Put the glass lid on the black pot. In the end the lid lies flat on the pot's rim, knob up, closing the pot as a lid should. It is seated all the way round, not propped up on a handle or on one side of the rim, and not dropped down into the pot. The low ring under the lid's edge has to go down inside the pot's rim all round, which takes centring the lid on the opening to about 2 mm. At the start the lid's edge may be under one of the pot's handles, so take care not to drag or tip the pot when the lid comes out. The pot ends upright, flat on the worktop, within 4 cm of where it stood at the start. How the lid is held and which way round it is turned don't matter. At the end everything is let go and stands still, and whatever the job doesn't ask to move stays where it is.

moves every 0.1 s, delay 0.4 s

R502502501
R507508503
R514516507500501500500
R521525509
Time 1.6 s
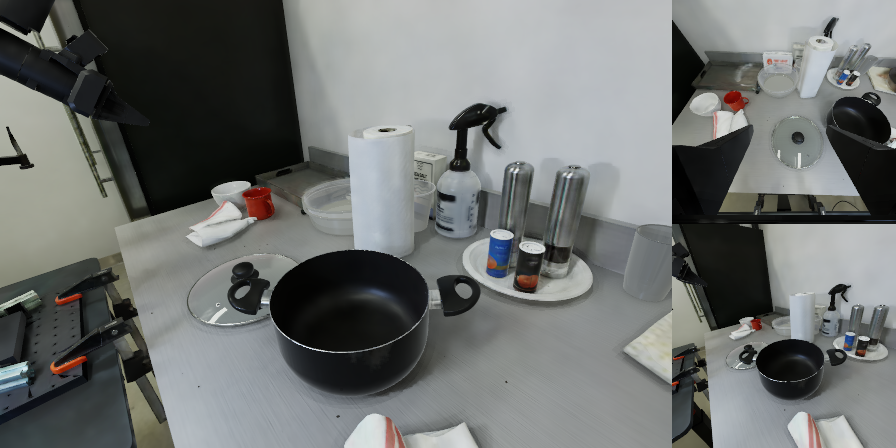C527 R415517396560565546562498422086

R526531510500503500500
R529539510501503500500
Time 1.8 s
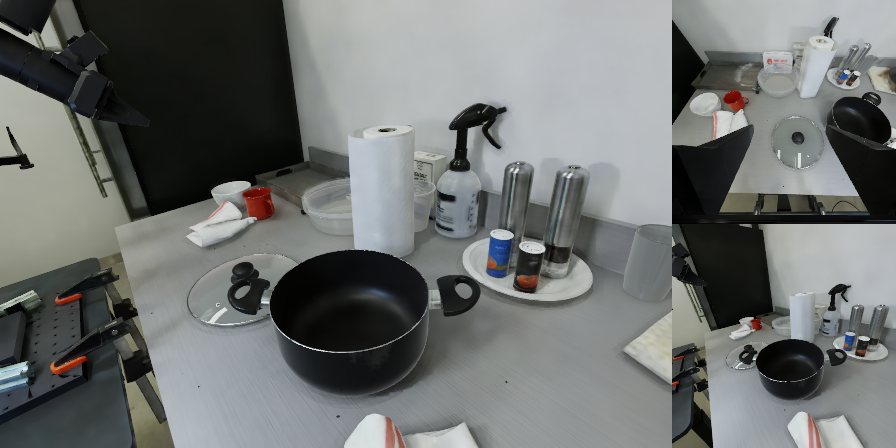C527 R416518397560565546562498422086

R530545509501503500500
R529551506500503500500
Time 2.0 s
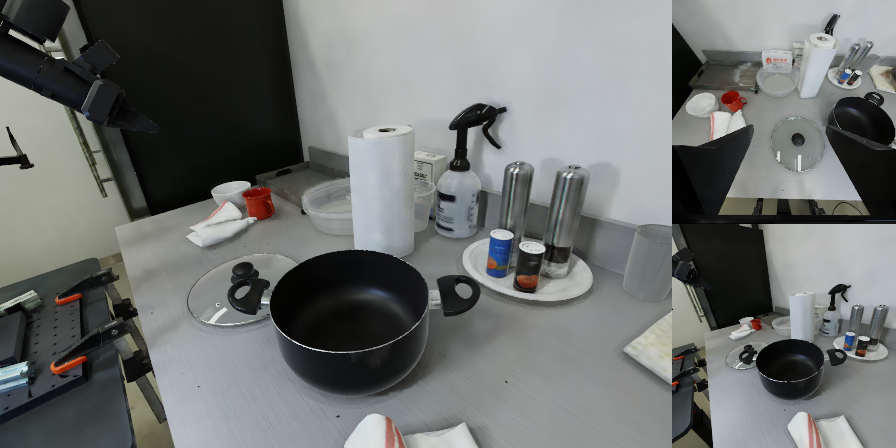C527 R420523399560566546562498421086

R526555503500503500500
R522557500500504500500
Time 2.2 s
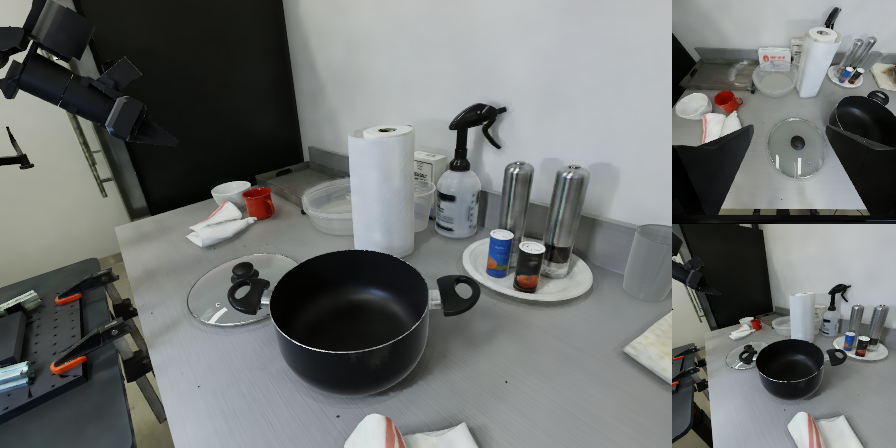C527 R425531401561566544560498420086

R517556496501504500500
R512555493501503500500
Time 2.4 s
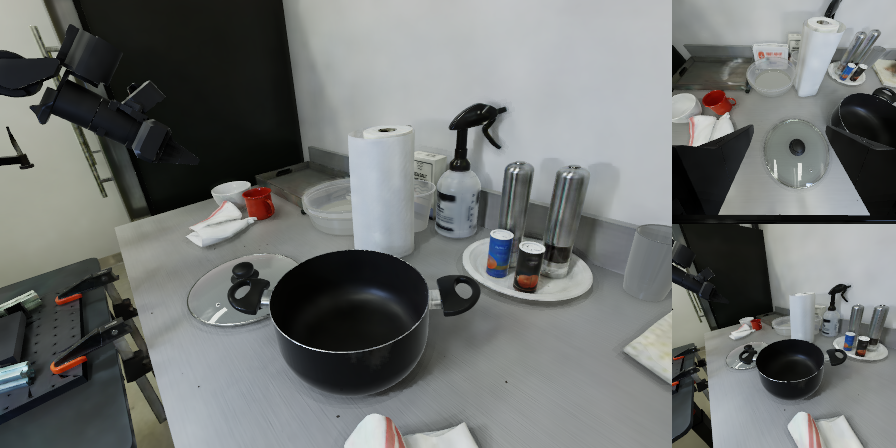C527 R431541402562566543558498419086

R508551490501503500500
R503547489500503500500
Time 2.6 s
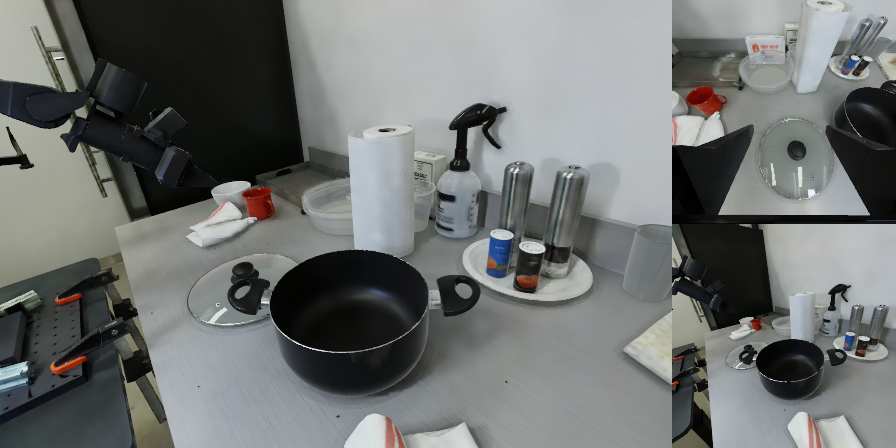C527 R436553402563566542557498418086

R499541489500503500500
R498533489
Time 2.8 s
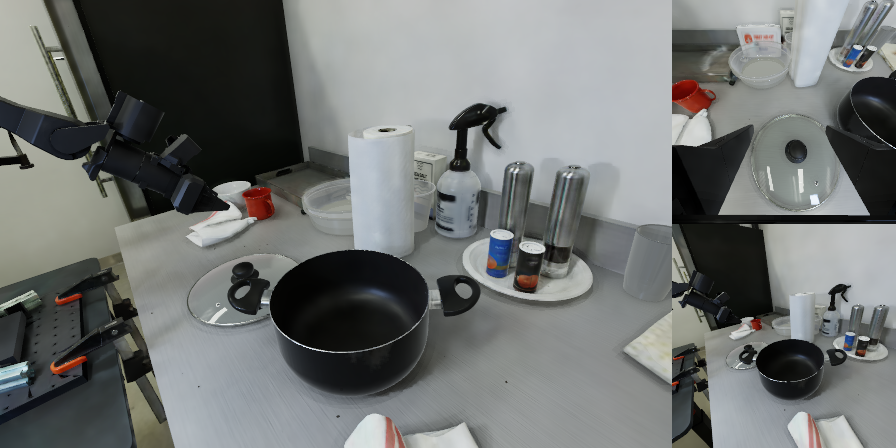C527 R438564400564566540554499416086

R497526490500502499500
R497519493
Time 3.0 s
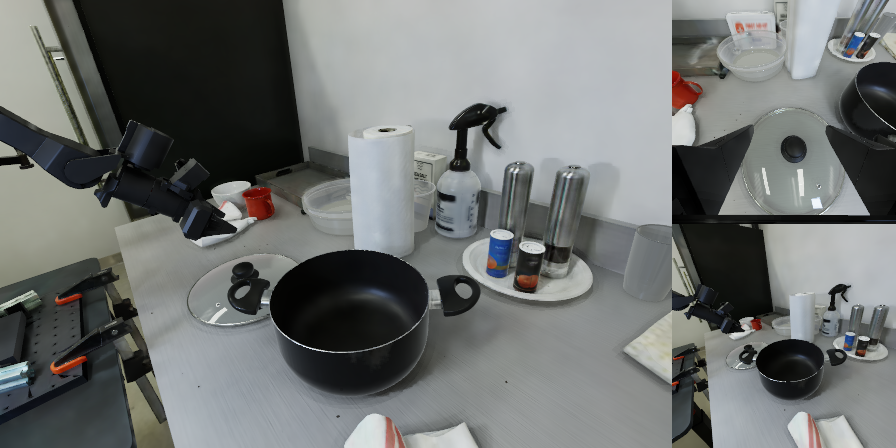C527 R439574398564566539553499415086

R498511496
R500503498
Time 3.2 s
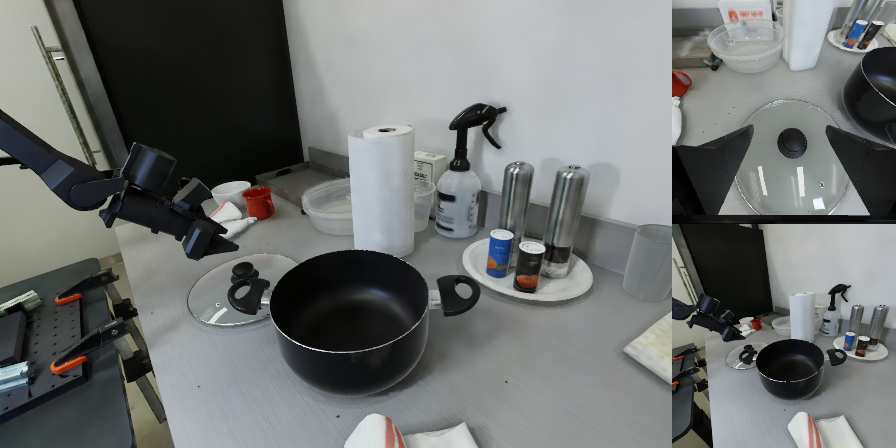C527 R438581396565566538552499414086

hold
hold
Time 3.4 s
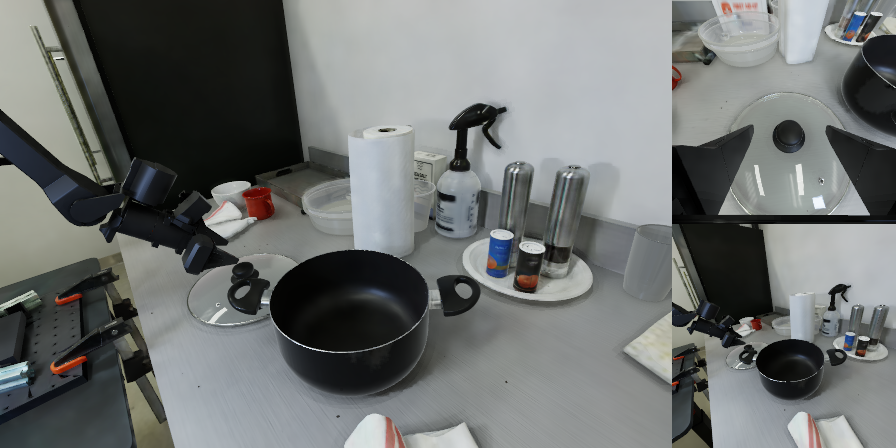C527 R438585394566565538551499414086

hold
hold
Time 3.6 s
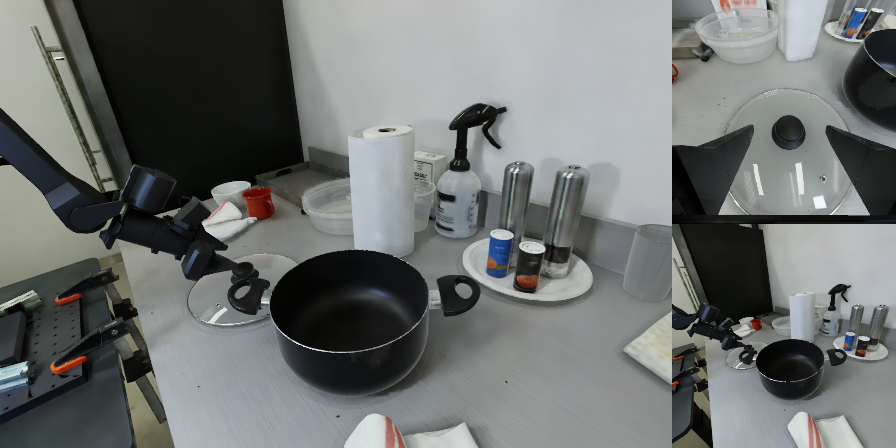C527 R437586394566565537550499414086

R503504502500500500496
R505509503
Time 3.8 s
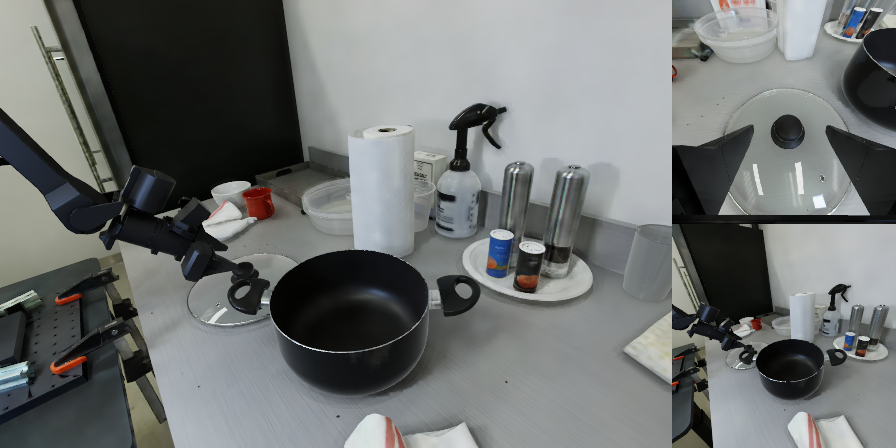C527 R437586394566565537550499413086

R507512503501501500492
R507512503
R506510502
R507510502
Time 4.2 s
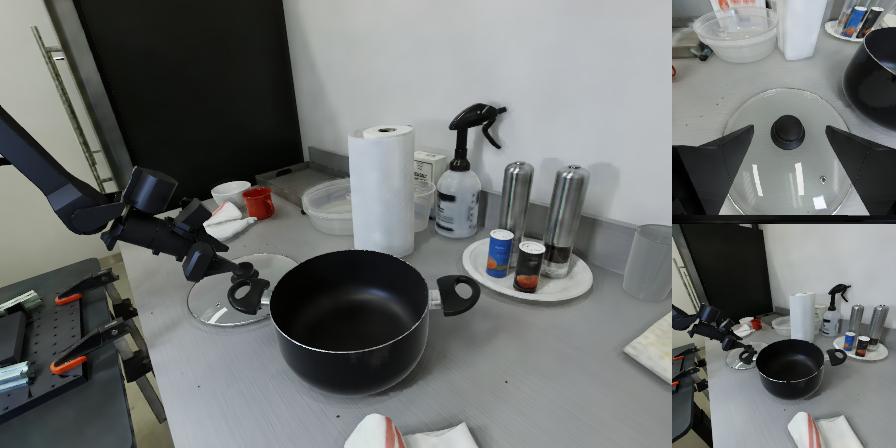C527 R439589394566565537550499413079

R507511502
R506510503500500500495
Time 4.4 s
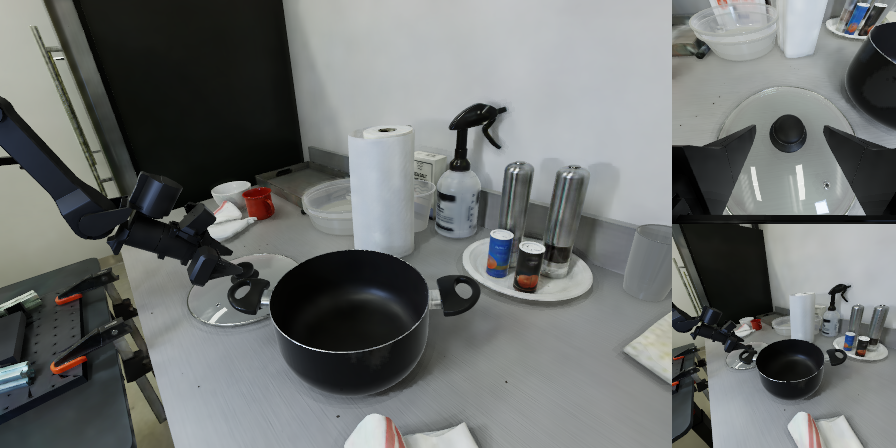C527 R440591395566565537550499413075

R505508502500500500495
R504506502
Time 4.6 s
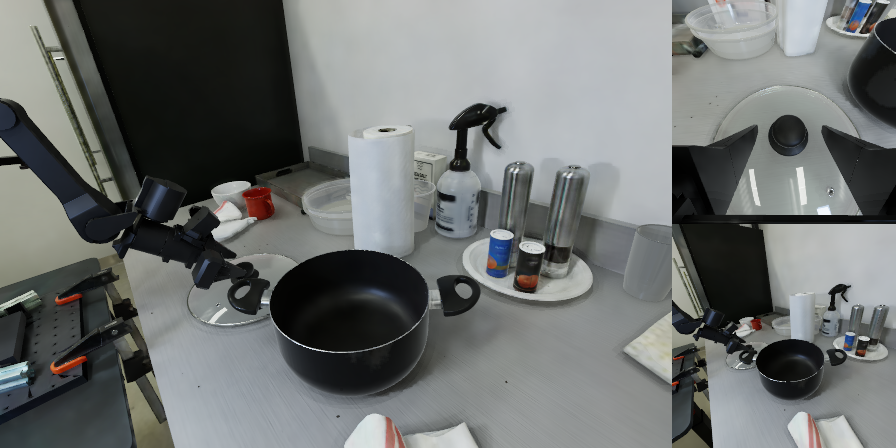C527 R441593395566565537550499413076

R503504501
R501502500500500500460
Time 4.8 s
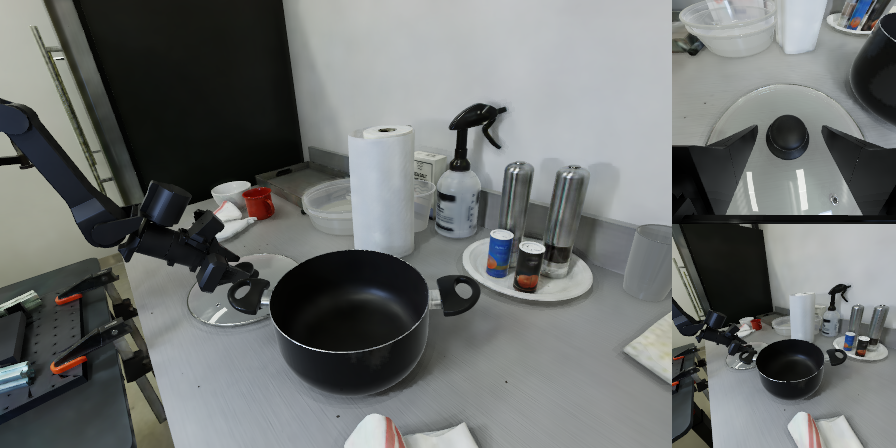C527 R442595396566565537550499413075

R501501500500500500460
R500500500500500500460
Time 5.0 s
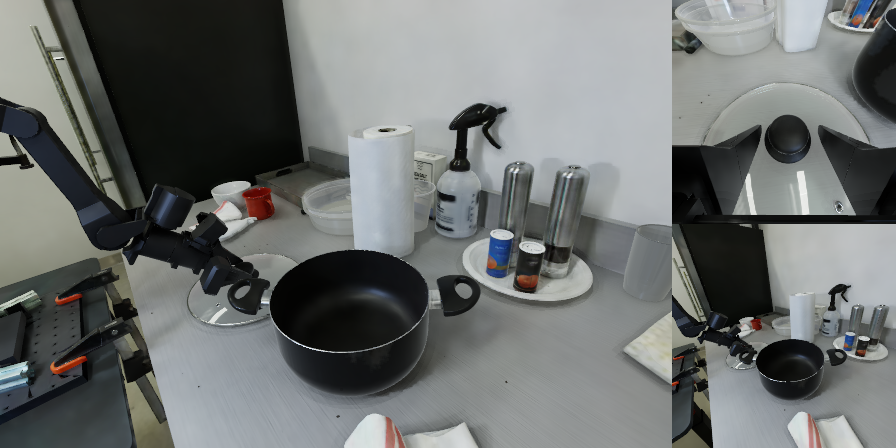C527 R443596396566565537550499413071

R501500500500500500460
R501500499500500500460
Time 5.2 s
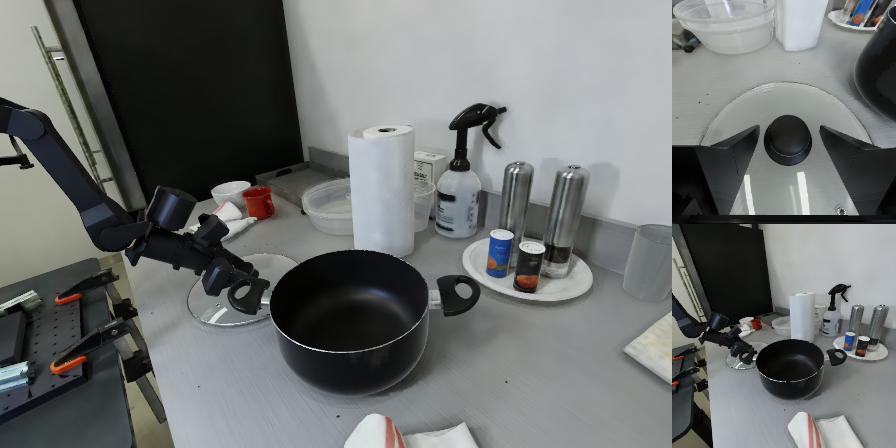C527 R443597396566565537550499413056

R501500499500500500460
R498494502
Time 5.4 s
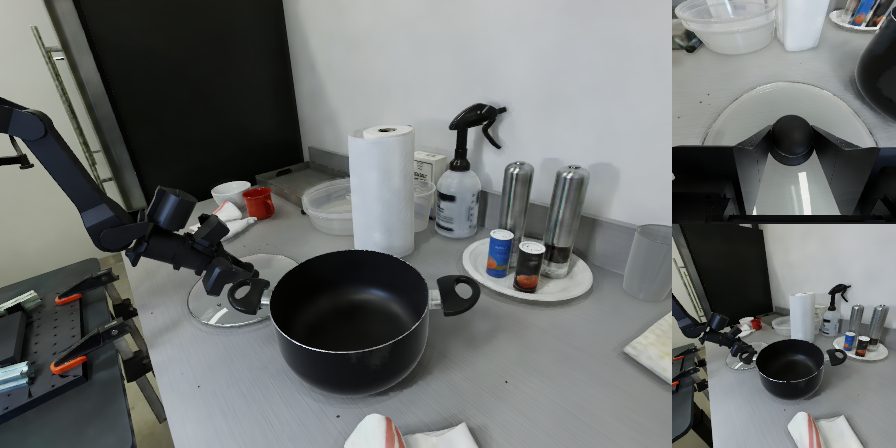C527 R443597397566565538550499414040

R496487504
R494478505
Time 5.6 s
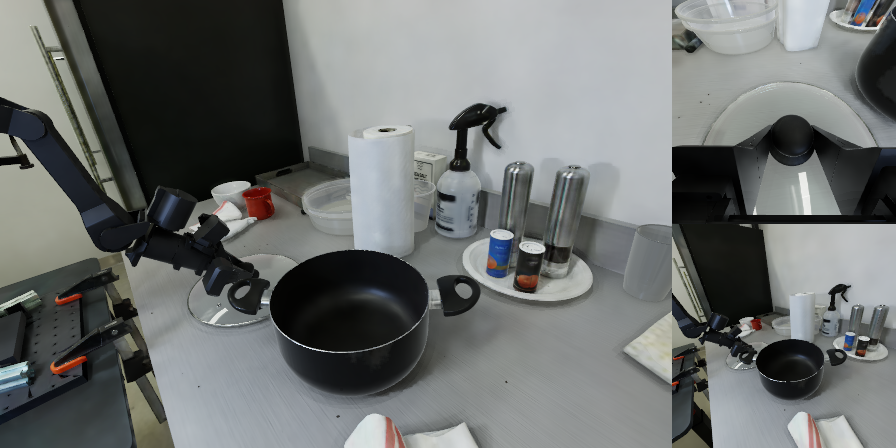C527 R443597397566565538550499414040

R496469506
R499459505
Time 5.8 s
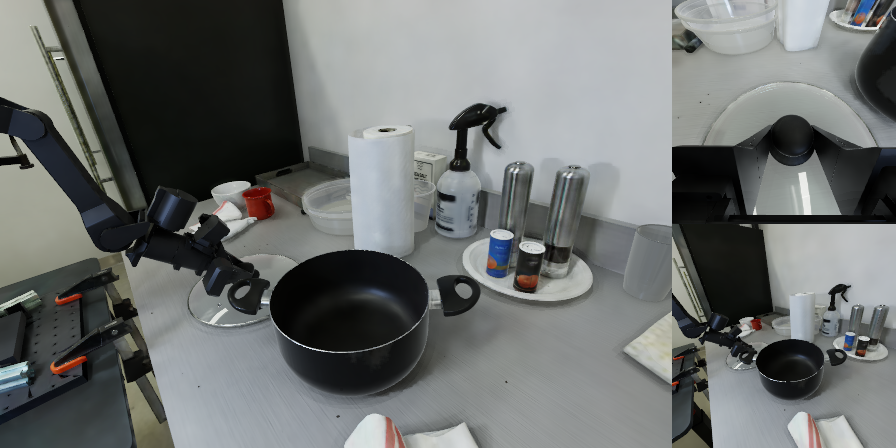C527 R443597396565566537550499414040

R501454502
R502450501
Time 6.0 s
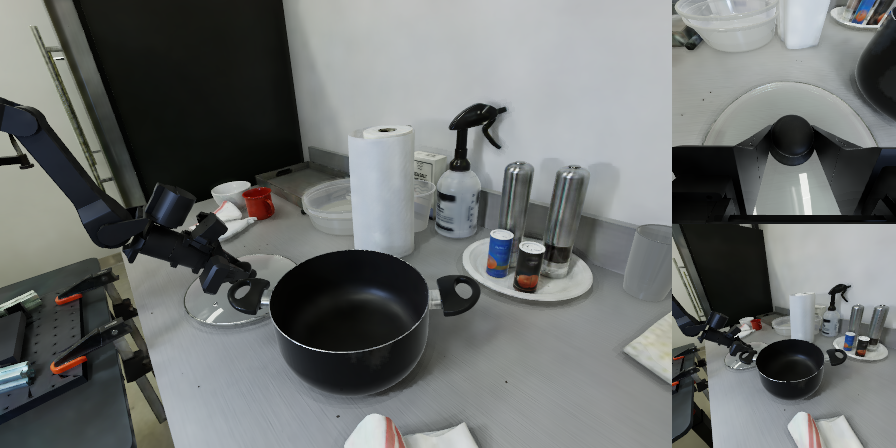C527 R441594397564567537550499414040

R502450501501499499490
R502455501
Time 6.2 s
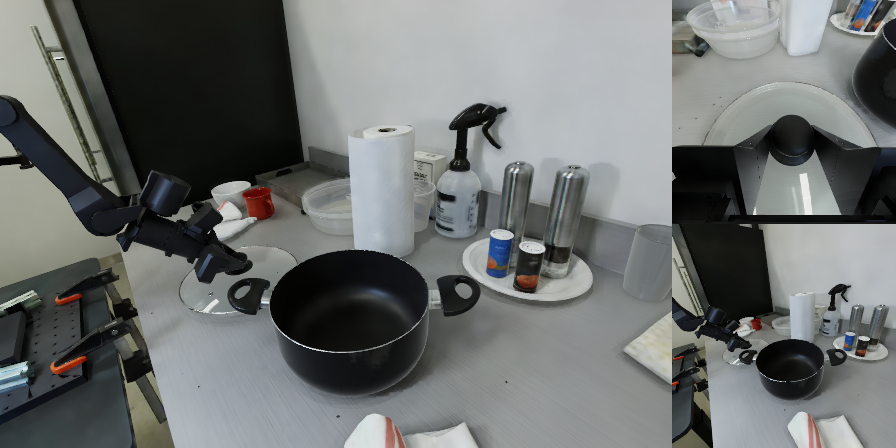C527 R440587398564567537551499414040

R502460501500498499490
R501476502
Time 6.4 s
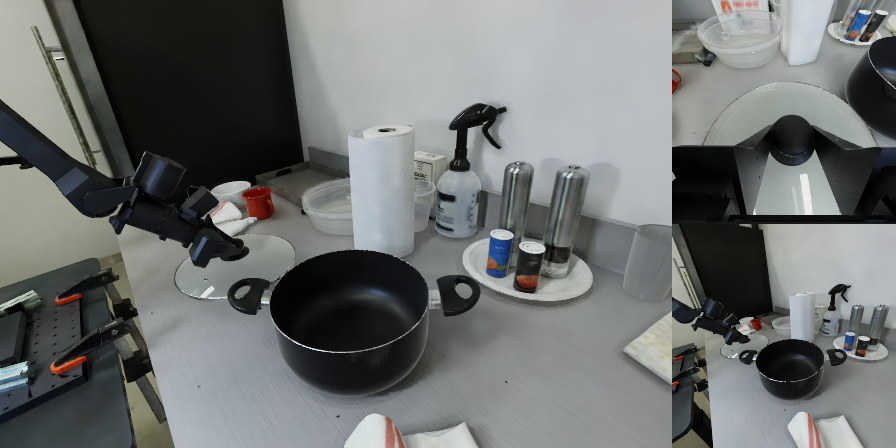C527 R440578398564567537550499414040

R501489502
R501497501
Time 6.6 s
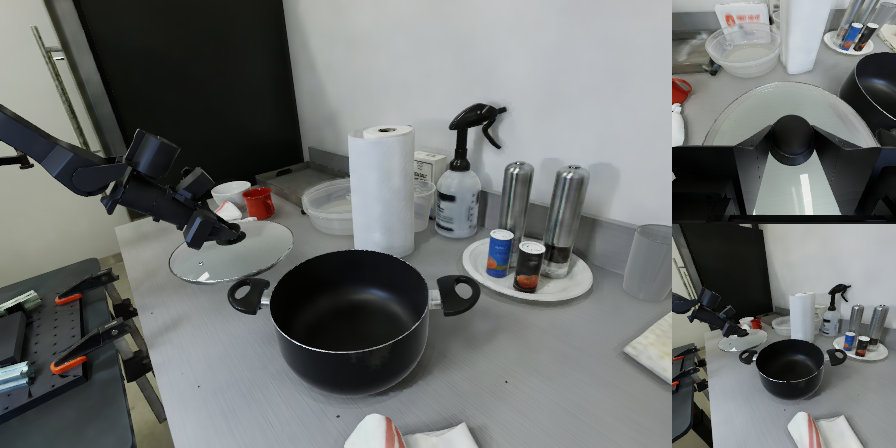C527 R441569398564567537550499414040

R501496501
R501496501
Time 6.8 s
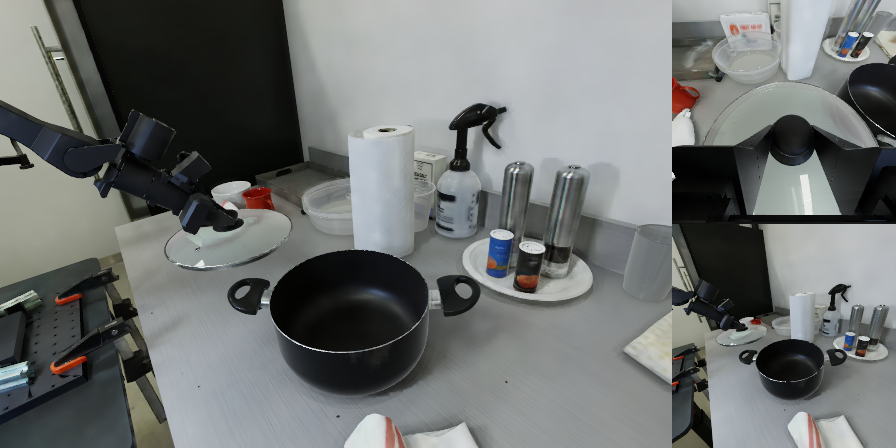C527 R441564398564567538552499414040

R501496500
R501497501
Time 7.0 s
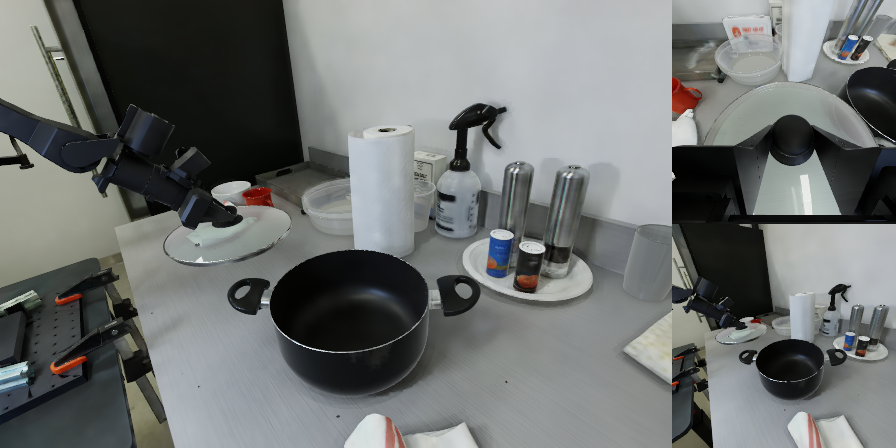C527 R441564398564567538552499414040

R501497501
hold
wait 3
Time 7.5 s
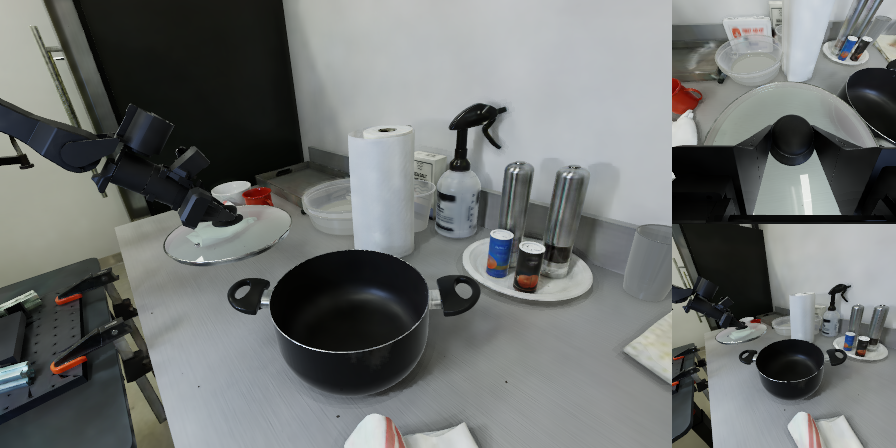C527 R441564398564567538552499414040

hold
hold
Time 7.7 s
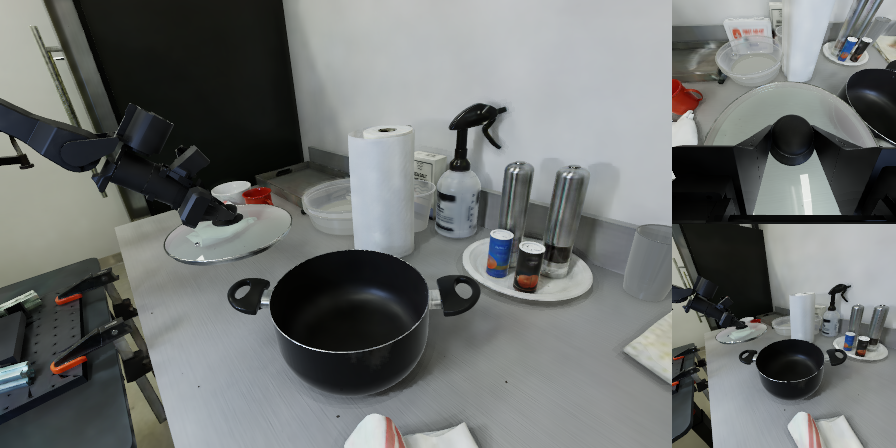C527 R441563398564566538552499414040

R504500498500501500490
R517498494500504500490
R534494487500507499490
R549493479500510500490
R560493469500512500490
R566496460500513500490
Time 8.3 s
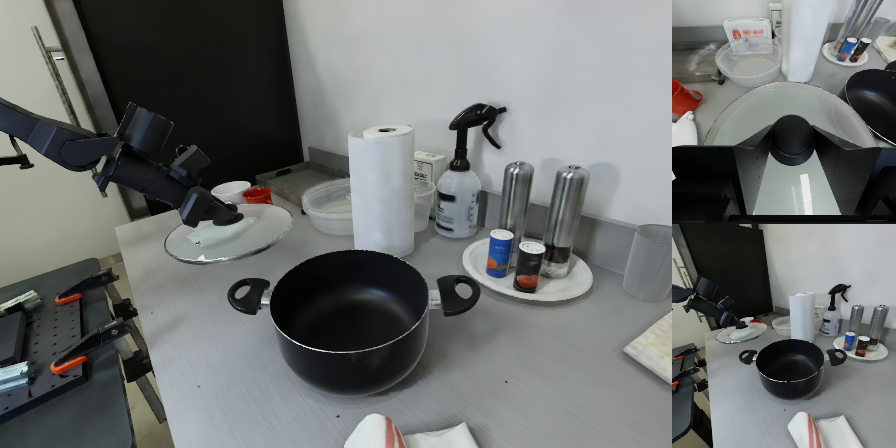C527 R445563397565566536549499413040

R567498452500515500490
R564500446500515500490
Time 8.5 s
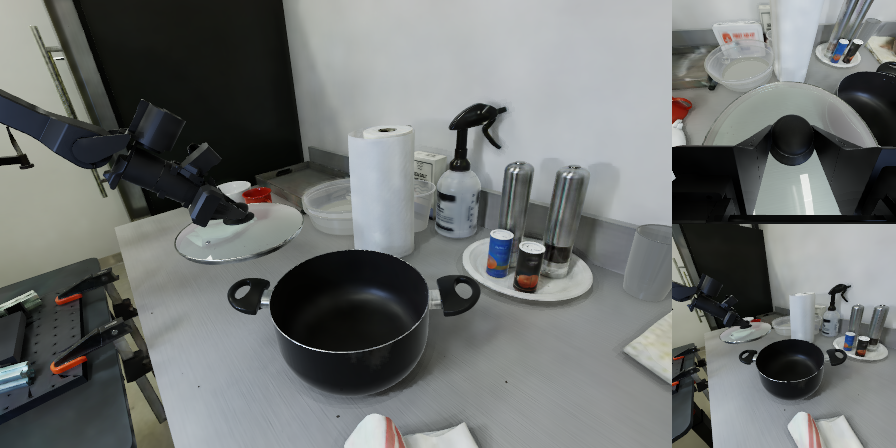C527 R453562394567566533545499411040

R559502442500514500490
R551504441500513500490
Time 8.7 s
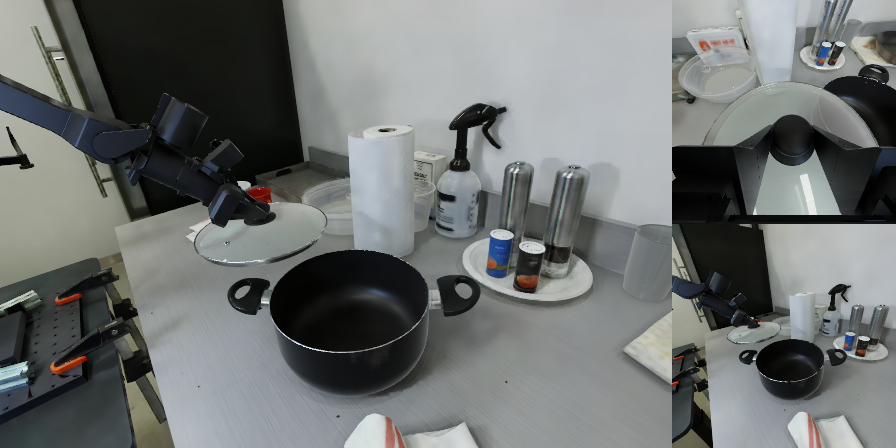C527 R467561386570566526536499407040

R540506447500511500490
R528505459500508500490
